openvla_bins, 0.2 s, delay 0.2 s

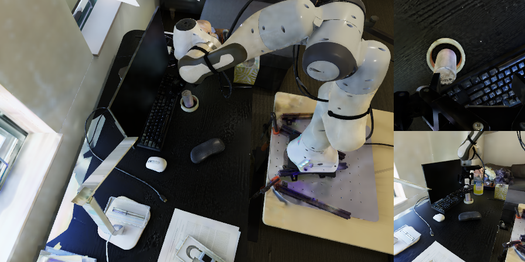R -46 -182 1118, -3 48 87, -67 64 -38, 88. Camera 1102, 1 -46 -89

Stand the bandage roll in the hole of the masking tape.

128 128 128 128 128 128 255
